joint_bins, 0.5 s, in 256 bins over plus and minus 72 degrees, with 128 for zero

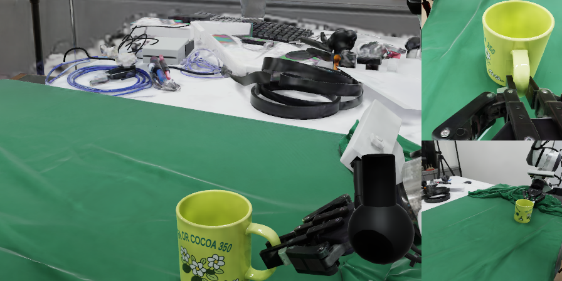R joints -28 50 -19 -99 46 90 15, 420 -210 60, -6 85 -53, 100 6 -1, 18. Camera -152 -398 459, 83 39 -40, 42 -91 0

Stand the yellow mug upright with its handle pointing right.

129 128 127 128 128 128 127 0
